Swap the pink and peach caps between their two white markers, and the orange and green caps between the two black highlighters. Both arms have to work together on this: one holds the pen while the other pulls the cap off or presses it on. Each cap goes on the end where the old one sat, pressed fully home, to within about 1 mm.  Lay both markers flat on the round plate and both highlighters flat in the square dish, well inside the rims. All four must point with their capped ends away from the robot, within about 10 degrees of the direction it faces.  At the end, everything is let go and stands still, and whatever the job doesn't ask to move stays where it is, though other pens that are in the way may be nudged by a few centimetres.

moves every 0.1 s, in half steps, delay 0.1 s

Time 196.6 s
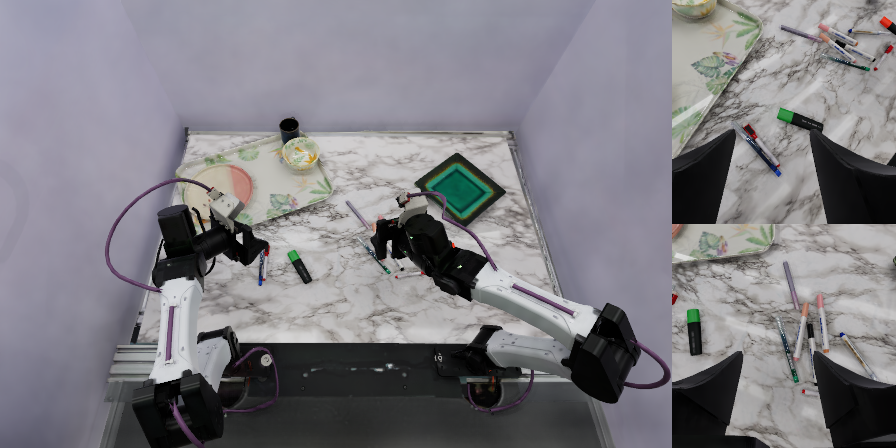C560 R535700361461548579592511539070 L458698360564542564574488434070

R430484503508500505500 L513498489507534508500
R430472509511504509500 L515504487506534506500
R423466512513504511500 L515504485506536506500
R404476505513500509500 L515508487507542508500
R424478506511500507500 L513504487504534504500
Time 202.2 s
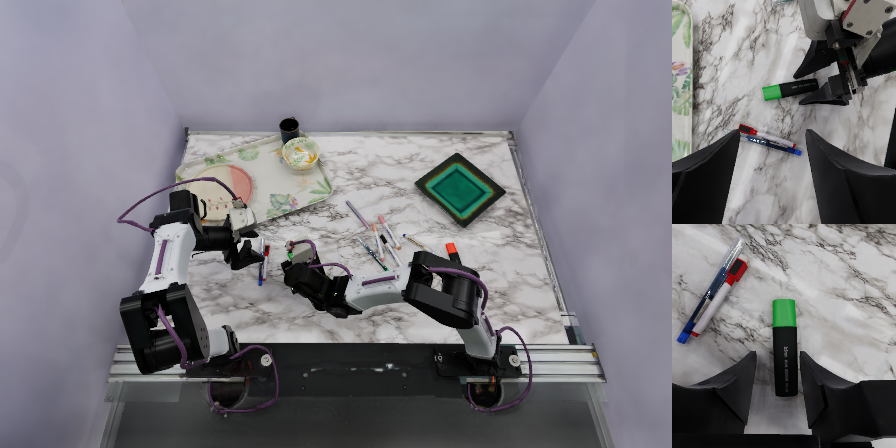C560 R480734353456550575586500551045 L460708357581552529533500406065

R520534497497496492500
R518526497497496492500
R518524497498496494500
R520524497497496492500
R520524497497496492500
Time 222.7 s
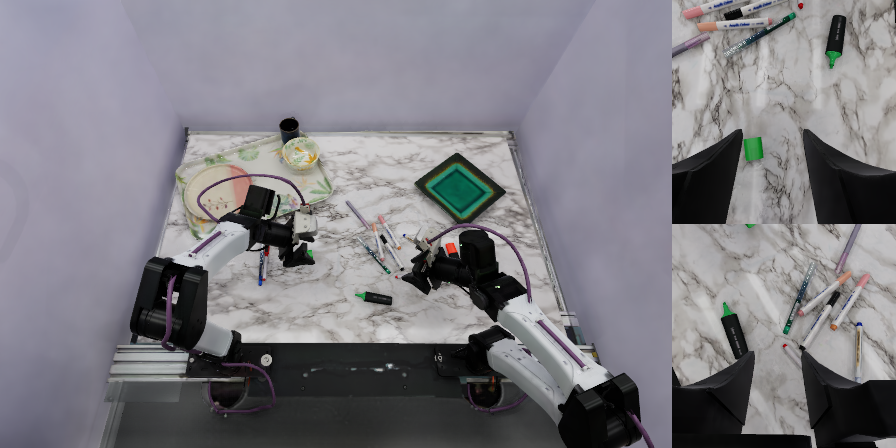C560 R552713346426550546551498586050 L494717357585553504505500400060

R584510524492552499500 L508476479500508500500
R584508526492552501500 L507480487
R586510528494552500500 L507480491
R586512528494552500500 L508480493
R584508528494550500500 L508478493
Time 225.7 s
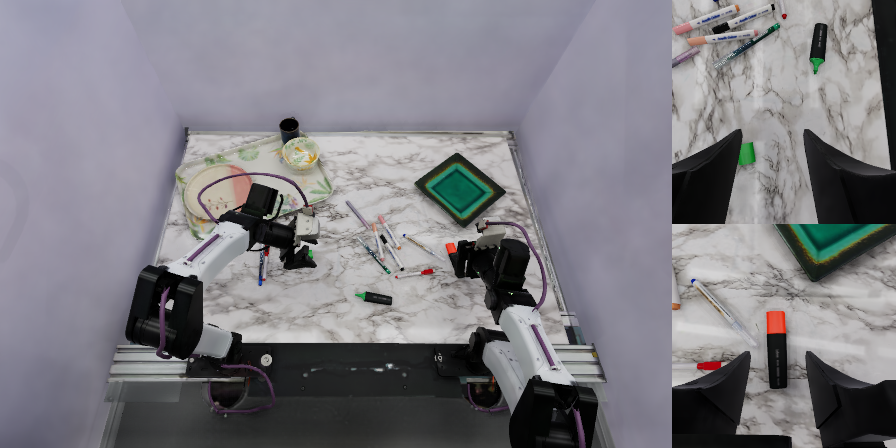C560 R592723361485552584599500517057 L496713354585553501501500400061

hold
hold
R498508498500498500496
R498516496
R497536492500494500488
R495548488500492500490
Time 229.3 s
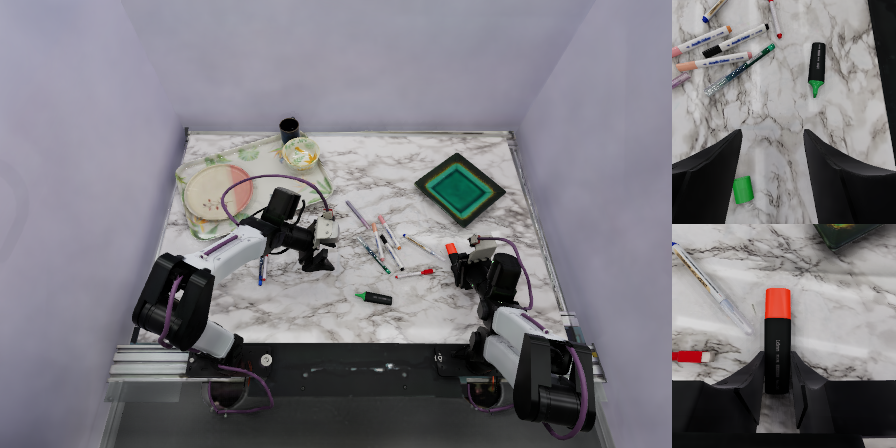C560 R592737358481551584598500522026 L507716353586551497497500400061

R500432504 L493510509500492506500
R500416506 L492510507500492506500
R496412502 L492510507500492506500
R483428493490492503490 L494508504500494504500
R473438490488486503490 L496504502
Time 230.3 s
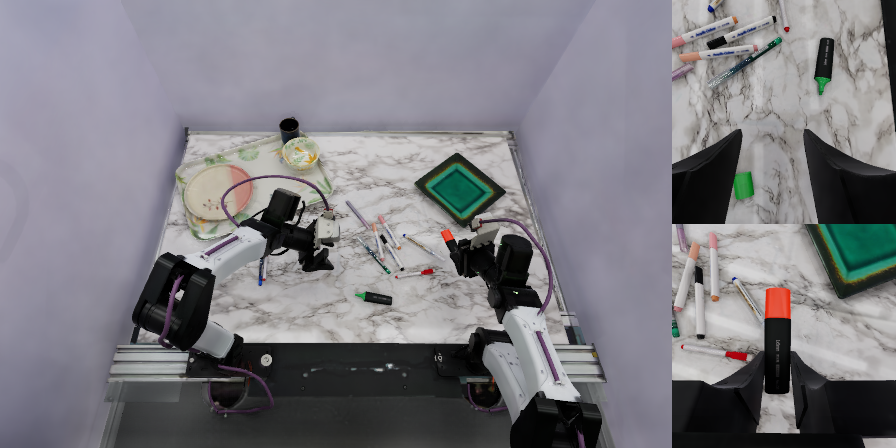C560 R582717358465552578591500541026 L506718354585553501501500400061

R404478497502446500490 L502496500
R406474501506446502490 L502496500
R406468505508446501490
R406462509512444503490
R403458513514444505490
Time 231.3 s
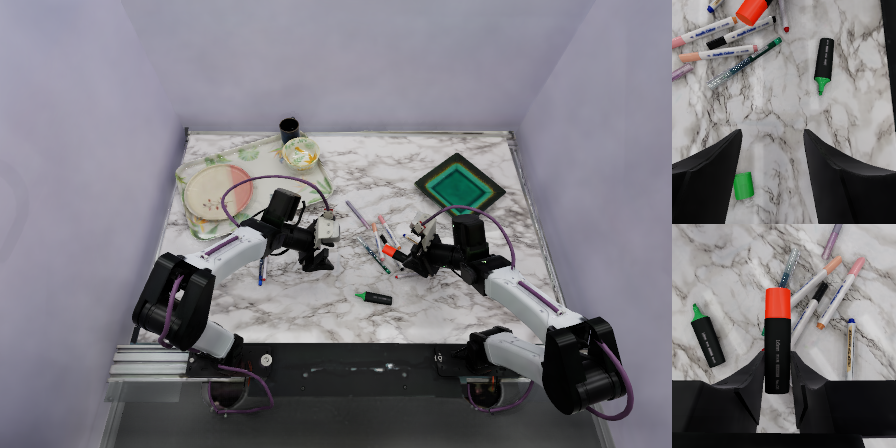C560 R550721355427556538549505587026 L507718354585553501501500400061

R400462505513444509490
R426464505513458509490
R434466501511462507490
R442470498509466507490
R438470501507466508490
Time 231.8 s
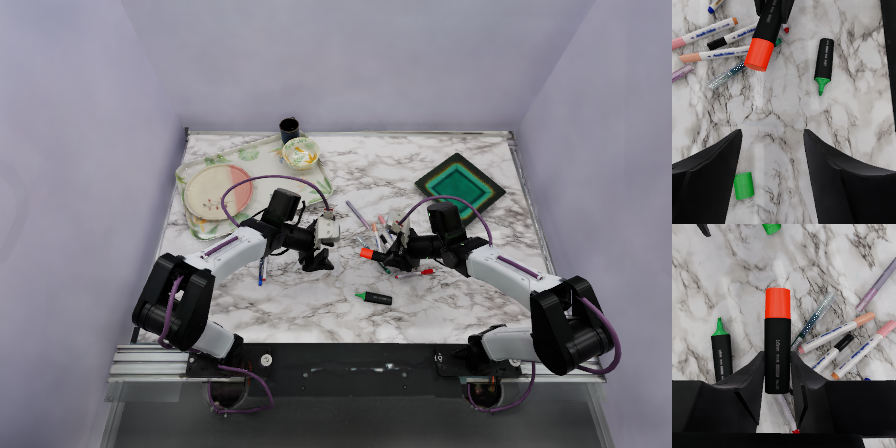C560 R535719355417554517522502598026 L507718354585553501501500400061

R450476496504472506490
R459478493502474504490
R465478491500478504490
R465478493500478504490
R467480490500480504490
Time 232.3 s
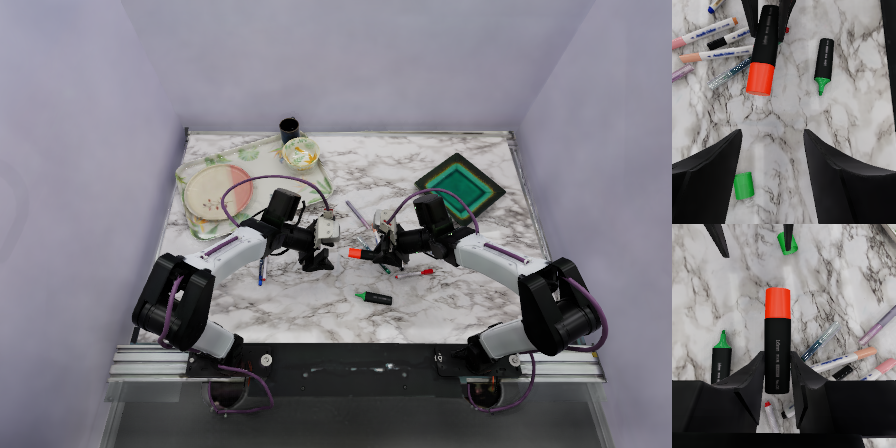C560 R529719356415553508510501599026 L507718354585553501501500400061

R469482488498482502490
R469480488498482502490
R469480490498482502490
R475480492498486504490
R481482489498488504490
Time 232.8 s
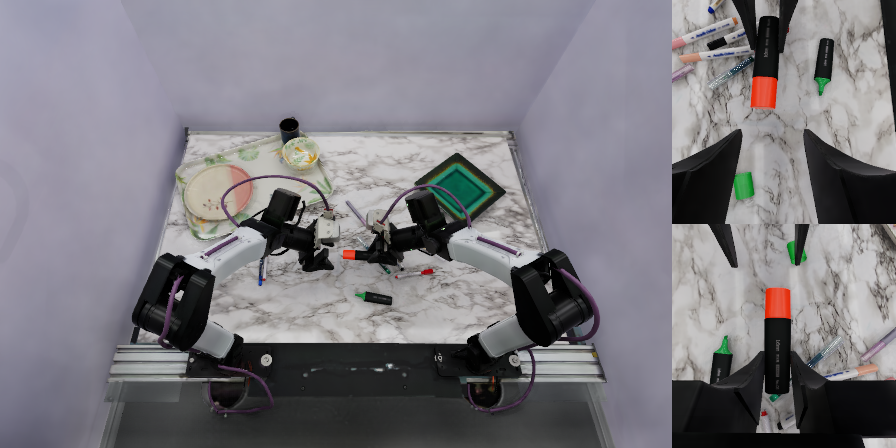C560 R525719356415553502503500600026 L507718354585553501501500400061

R487482489498492504490
R487482491498492502490
R487482491496492502490
R487482491496494502490
R487484493498494504490
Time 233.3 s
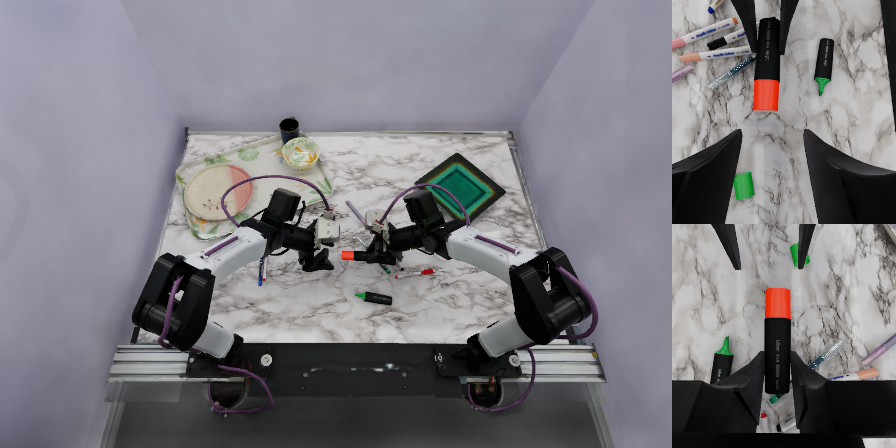C560 R524717355415552500500500600026 L507718354585553501501500400061

R494490494
R498496496
hold
hold
hold
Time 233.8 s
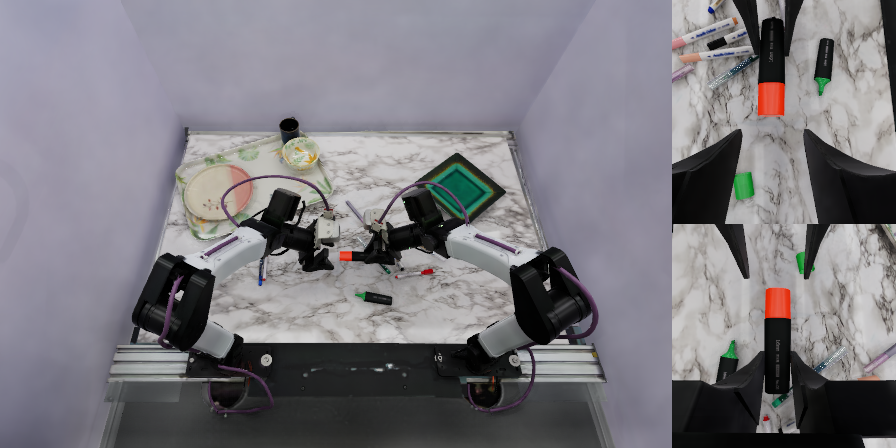C560 R523716354414551497498502600026 L507718354585553501501500400061

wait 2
L504498502
L510498501
L522498502
L530498504
L529500508
L525502514
L519508519500494504500
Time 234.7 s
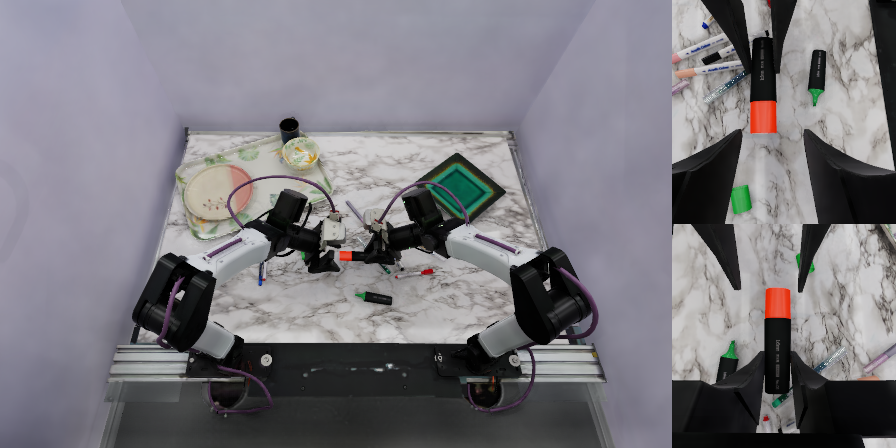C560 R523716354414551497498502600026 L511716352586551498498500400061

L518512521498494506500
L516516521498494506500
L514516521498494506500
L511516519500494506500
L511516517500494506500
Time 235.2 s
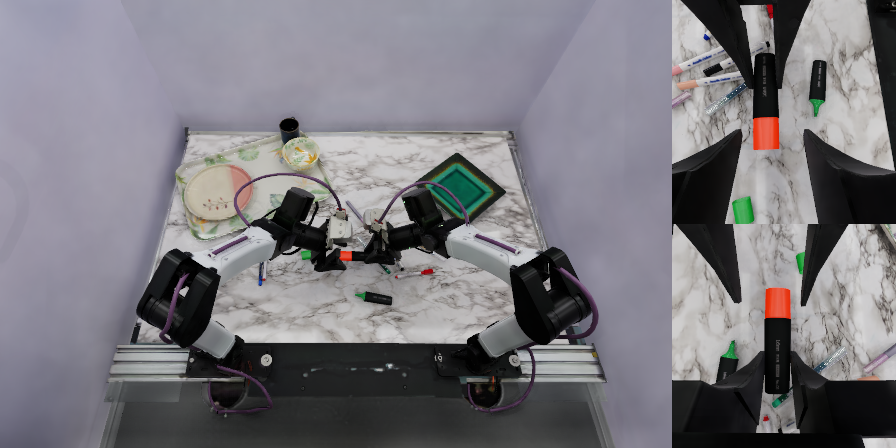C560 R523716354414551497498502600026 L515715353586550498497500400061

L507514518500492506500
L503514518501492508500
L501516518501492508500
L499516518501492508500
L497516516498494506500
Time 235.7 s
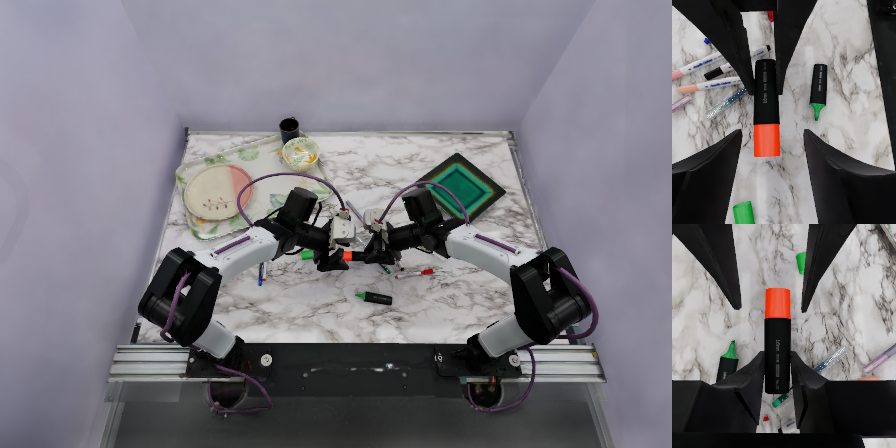C560 R523716354414551497498502600026 L516715353586550498497501400061

L497516516498494506500
L497514514498494506500
L497510510500496504500
L496504506
L498502504
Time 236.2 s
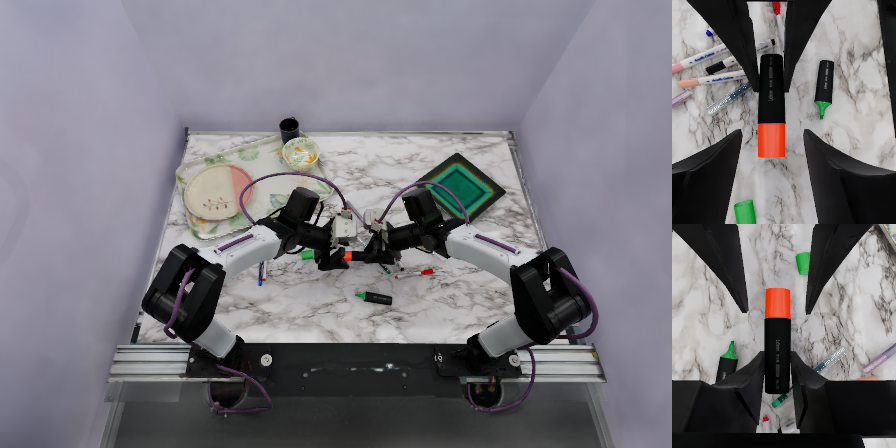C560 R523716354414551498498501600026 L516717355585553500500500400061

hold
hold
hold
hold
hold
L500498500500500500460
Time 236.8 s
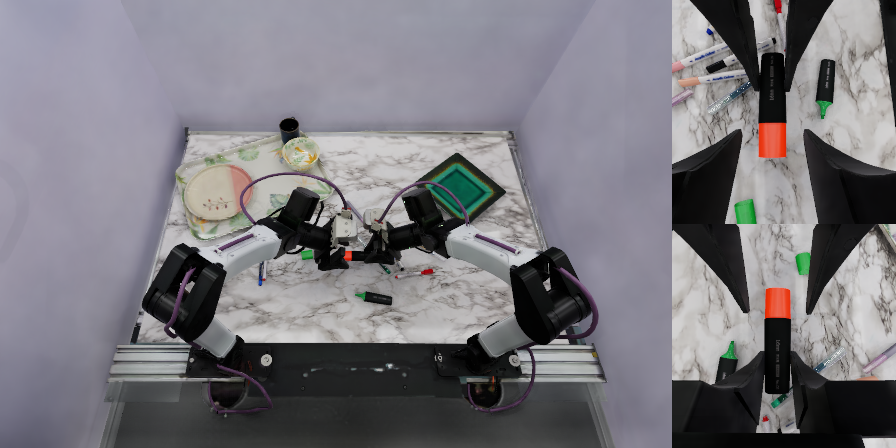C560 R523716354414551498498501600026 L516717355585553500500500400061

L500498500500500500460
L500498500500500500460
L500500500500500500474
L500500500500500500475
L500498500500500500475
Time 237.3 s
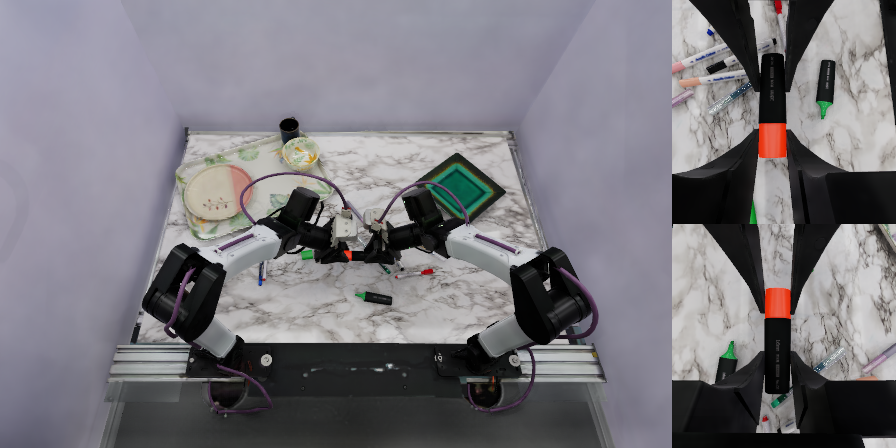C560 R523716355414551498498501600026 L516717355585553500500500400026

L498498500
R502500500498502498490
R504500500 L498500498498498502490
R504500500 L496500498
R506500500498504496490 L496500498
R506500498498504496490 L494500500
R506500498498504496490 L494500498498496502490
R508502499498504494490 L494500498
R510502499498506494490 L492500499496496504490
R510500499496506494490 L492500499496496504490
R510502497496506494490 L490502497496496504490
R512504497496504494490 L488504495496496506490
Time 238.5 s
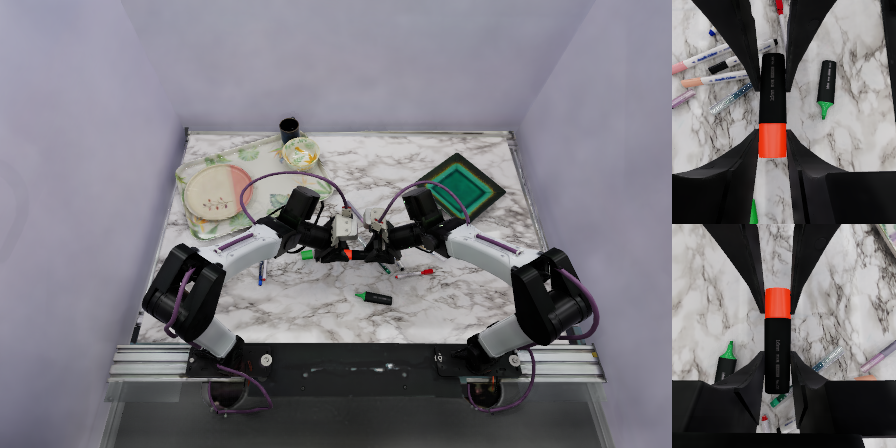C560 R523716355414551499499500600026 L516717355585553500500500400026

R512506495493504492490 L488506495494494506490
R512506495493504492490 L486506495494494506490
R514506493493504492490 L484506495495494508490
R514508493493506492490 L481506493495494508490
R516508493493506490490 L479508494493492509490
R518508493493506490490 L477508494493492511490
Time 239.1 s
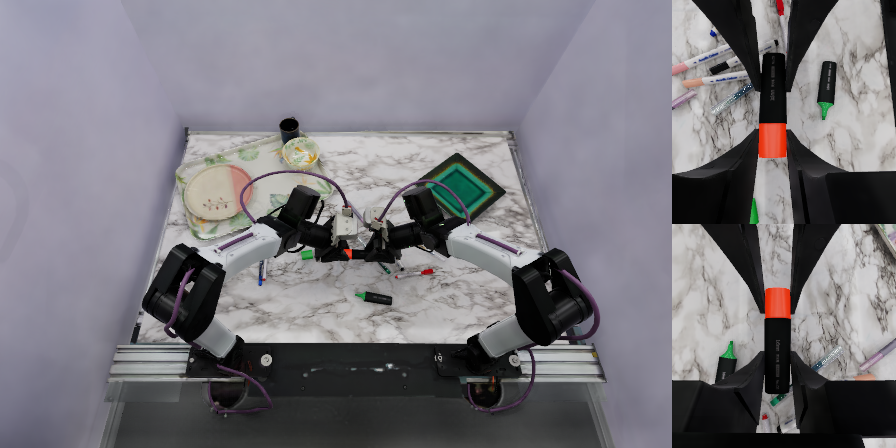C560 R523715355414552499499501600026 L516716356585553500500500400026

R519510493491506489490 L475510494493492511490
R519510493491508489490 L473510494493490511490
R519512493491508489490 L475512492493490511490
R519514493491506489490 L475512492493492511490
R519514493491506491490 L475514492493492511490
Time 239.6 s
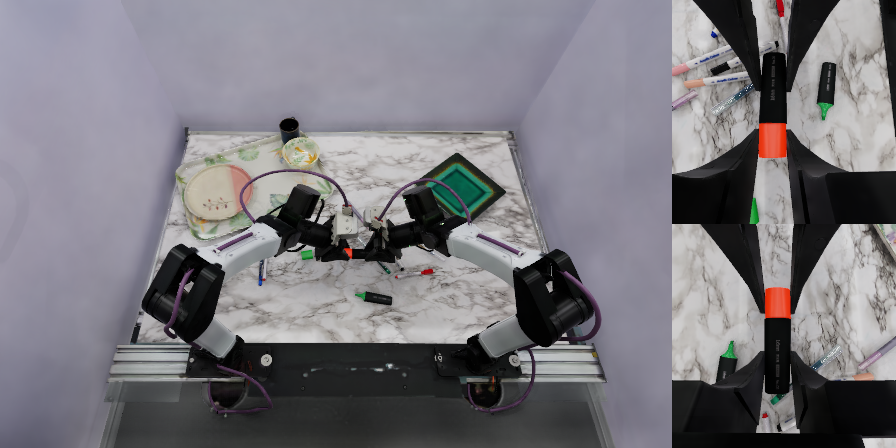C560 R524714355415552499499501600026 L517715356585553501501500400026

R517514491491506491490 L475514492493492511490
R517516491491506491490 L475516492491492511490
R518516493491506491490 L477516494493492511490
R518518495493506490490 L480518496493494511490
R518520497493506490490 L482520497493494511490
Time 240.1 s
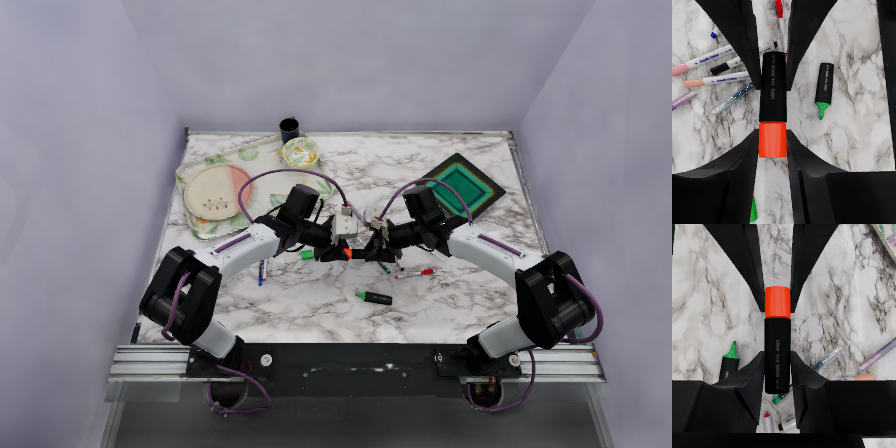C560 R524714354415552499499501600026 L516715355584554501501500400026

R516518499493506492490 L482518499495494508490
R502504500
R488496497502496506490 L516492495503506492490
R486494497503494508490 L518490495503506492490
R486494497503494508490 L516488497503506492490
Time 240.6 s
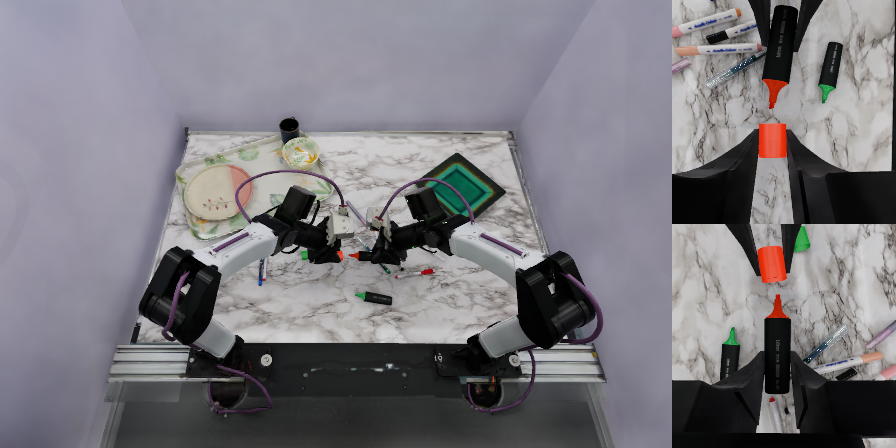C560 R528717355419559501506506600026 L510719355579561503508495400026

R488494499505494508490 L516486499505506492490
R488494499503494508490 L516488499503506492490
R492496497502496506490 L514490495501506492490
R494498496 L512494493500506494490
R496502496 L506496494
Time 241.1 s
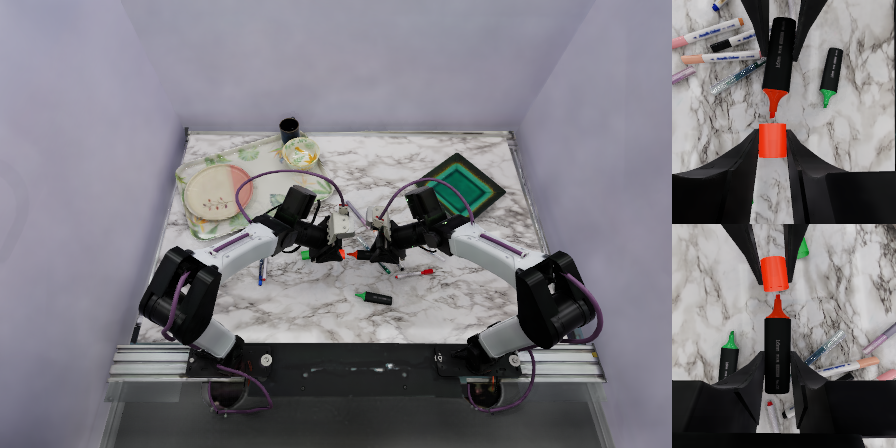C560 R527716355417556501504504600026 L512718356581558503506497400026

L502500496
hold
hold
hold
hold
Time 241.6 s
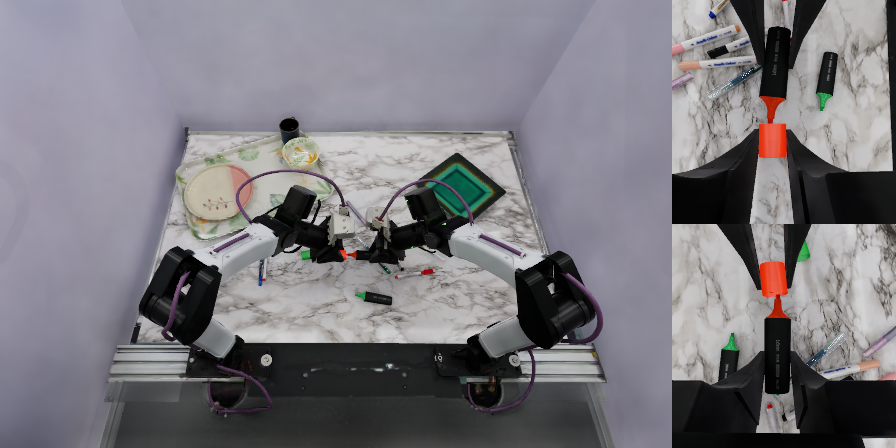C560 R526716355417556501503504600026 L513717355582557502505497400026

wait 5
L492502499
L488502499
L467502494
L449500492502498500490
L427498485504498498490
L412494480506500496490
L426494479506502494490
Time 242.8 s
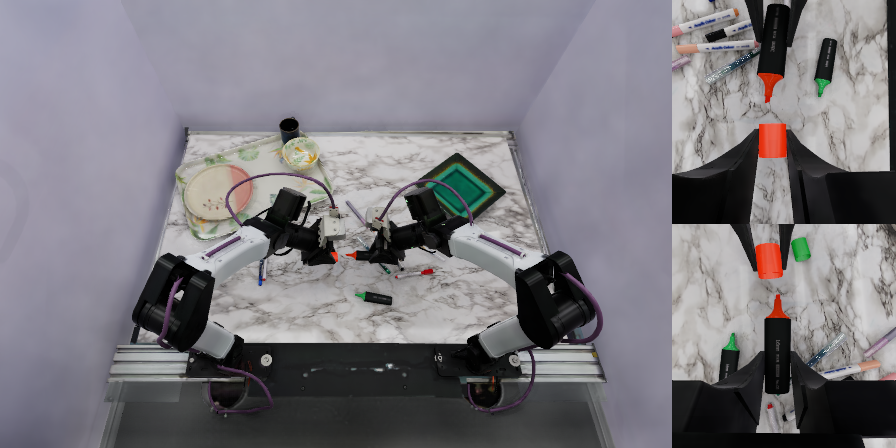C560 R526716355417556501503504600026 L506718354582557504507497400026

L428504473504504494490
L427514467504506494490
L440514470502506496490
L446526474502506496490
L456538475504508494490
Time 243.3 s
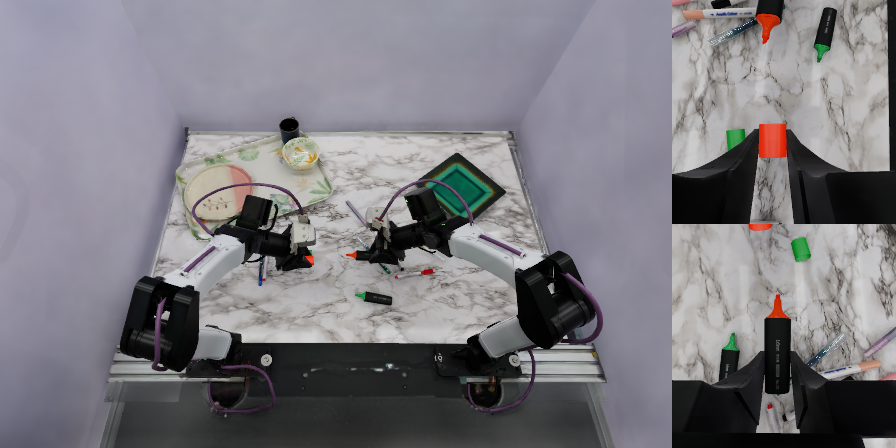C560 R526716355417556501503504600026 L491718352583555507509499400026

L468564474502508494490
L477578482500506496490
L493580490500506496490
L500574502504504496490
L503556510508502495490
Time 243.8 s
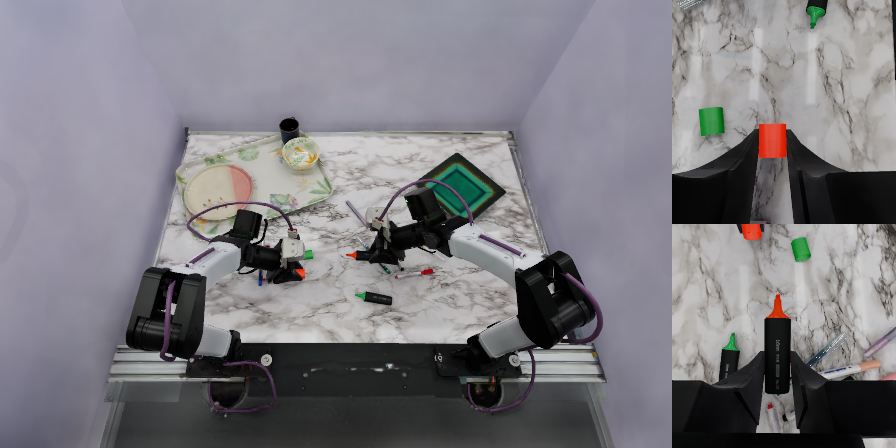C560 R526716355417556501503504600026 L486731347584555504507496400026

L503542514510502495490
L503524514510502495490
L501516512508502495490
L500510506504502496490
L500506502
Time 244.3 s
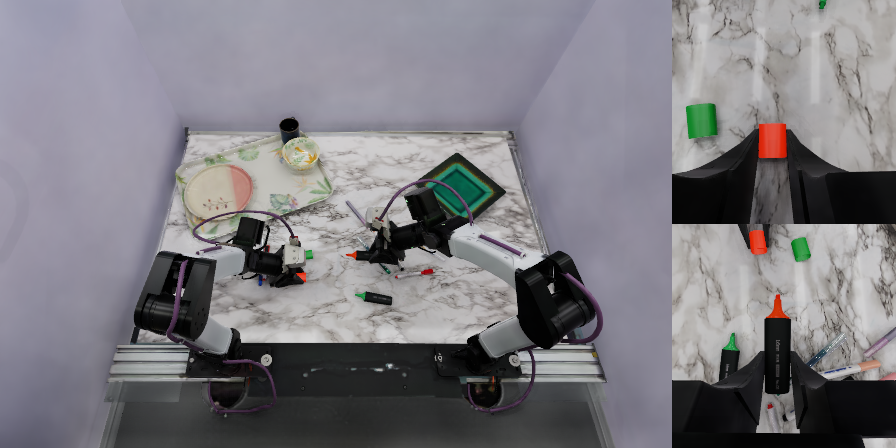C560 R526716355417556501503504600026 L486738348584554505506500400026

L500506498500500496523
L500504498500500496523
L500504498500500498522
hold
L498500498
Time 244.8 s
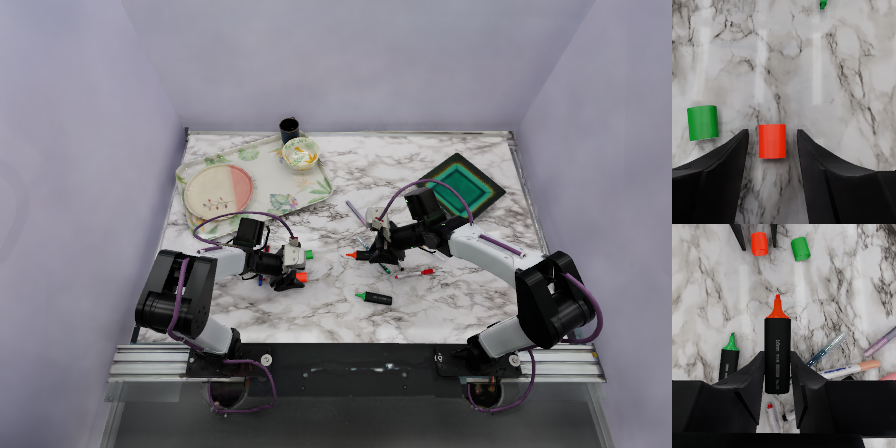C560 R526716355417556501503504600026 L486738348585553505506501400047

L498496498
L498488498
L500480498
L500462498
L500446500
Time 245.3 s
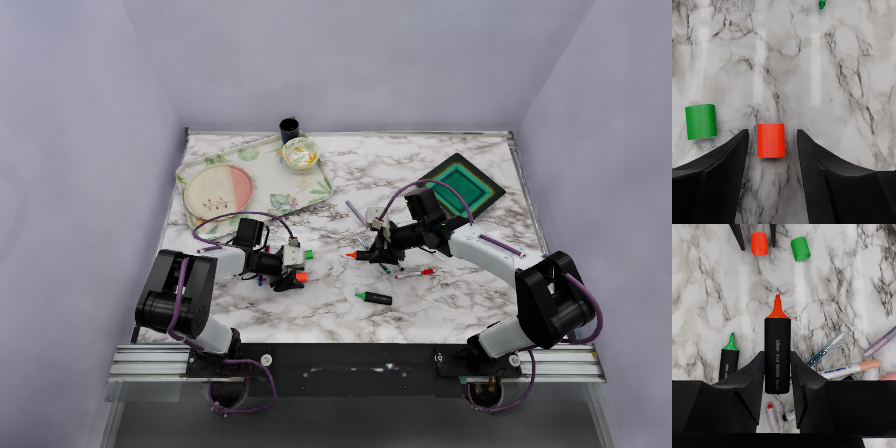C560 R526716355417556501503504600026 L486738348585553505506499400047

L503432516
L506428526502498500500
L509438541498494500505
L512452547496492500505
L511464543494490500500
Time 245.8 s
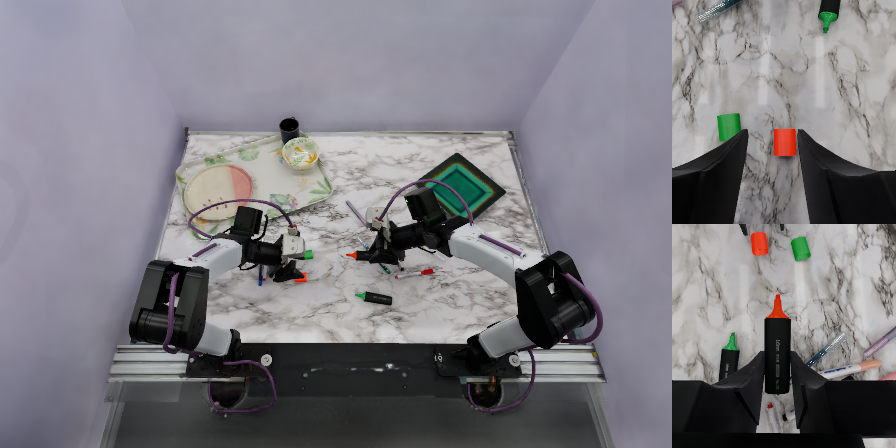C560 R526716355417556501503504600026 L487728353585552507506503400050

L509480541492490503505
L509492537492490503500
L509494539496492502500
L509492539498492504500
L509490537502492504500
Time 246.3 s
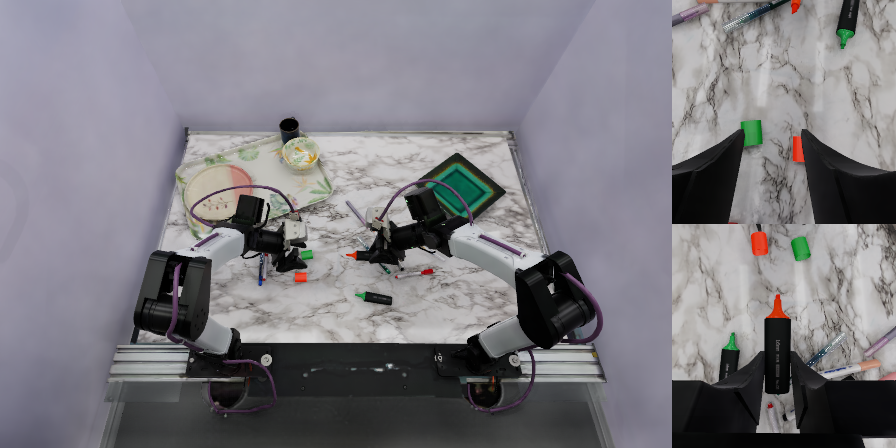C560 R526716355417556501503504600026 L488726359585551509511499401056

L507490534502494504500
L506492532502494504500
L506494532502494506500
L509494533502494506500
L506492532504494506500
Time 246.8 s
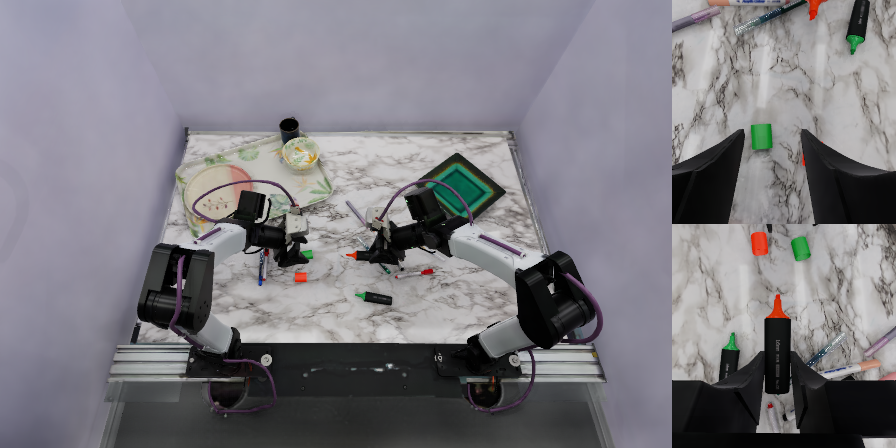C560 R526716355417556501503504600026 L489726362586551510512498401056

L506492528504496506500
L504494522504496506500
L503494518505496508500
L503494518505496508500
L503494516503496508500
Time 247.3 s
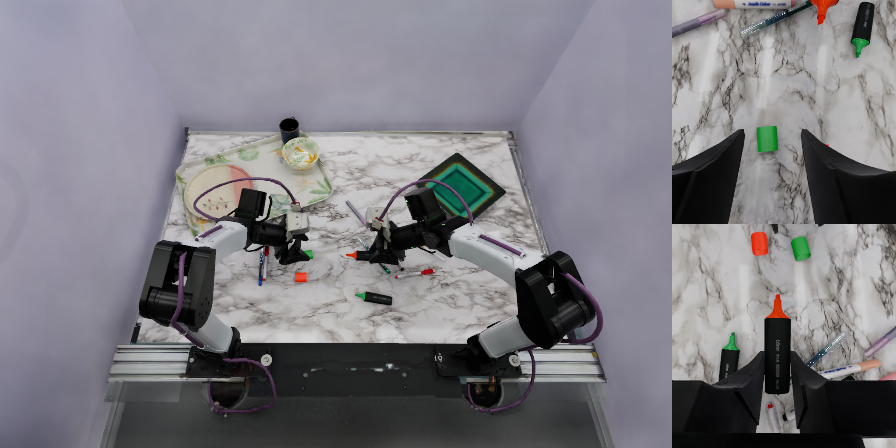C560 R526716355417556501503504600026 L490726364586551510513498401056

L501494516502496506500
L499498510
L498502504
hold
hold
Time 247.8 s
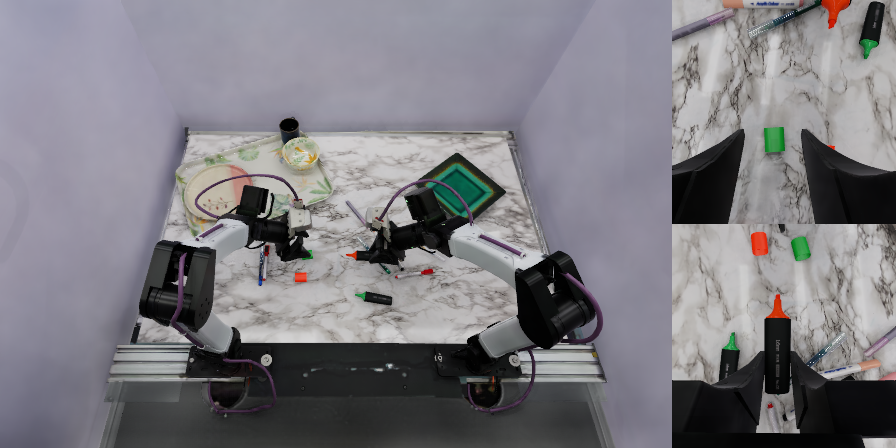C560 R526716355417556501503504600026 L490725366584553512515500401056

hold
hold
L500508500502498500500
L500516500
L498536498500494500488
L495554492498492500488
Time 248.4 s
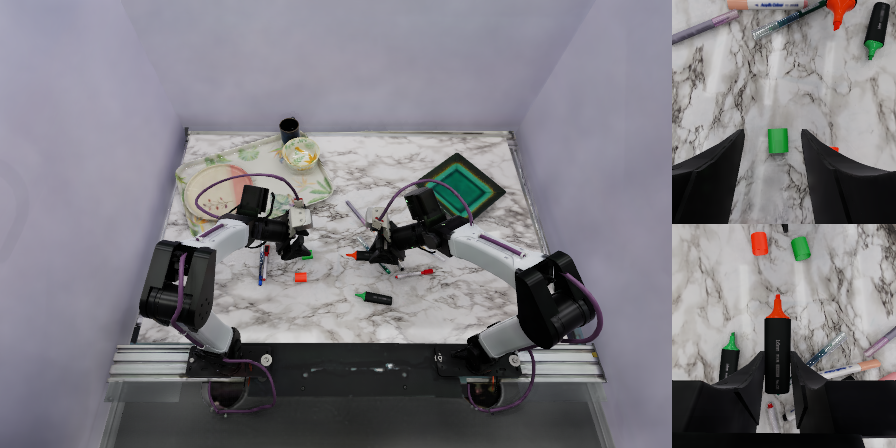C560 R526716355417556501503504600026 L490725367584552514516502401055

L495560490496492500491
L498552494498494500500
L500538500
L500532500
L498530496
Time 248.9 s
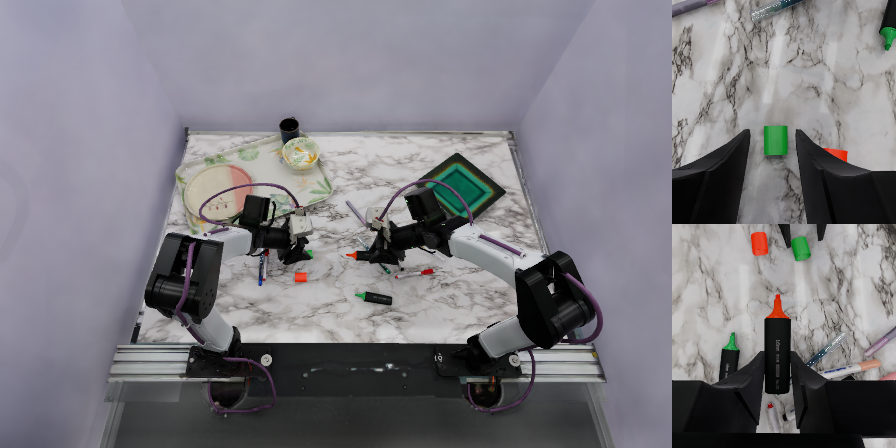C560 R526716355417556501503504600026 L489733367583553517519500402045

L498530494
L497526490
L497528490
L497528488
L497524488
